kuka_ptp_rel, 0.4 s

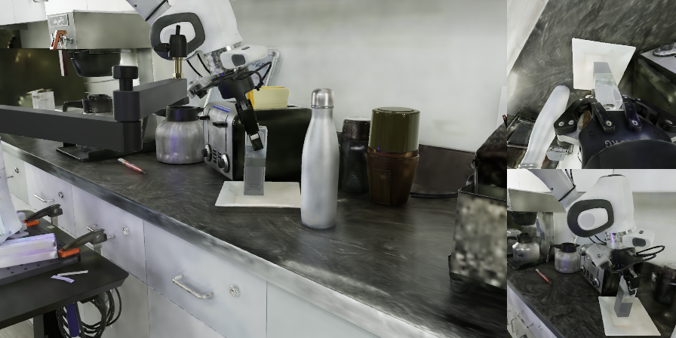R joints -17 7 -21 -132 6 157 -4, 471 -373 133, 26 -20 -95, 64 77 1, 47. Camera -230 -1085 332, 67 69 -25, 72 -70 0

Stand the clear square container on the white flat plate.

PTP_REL {A1 0.09, A2 0.17, A3 -0.04, A4 -0.01, A5 0.14, A6 0.10, A7 -0.05}
GRIP(6.5)
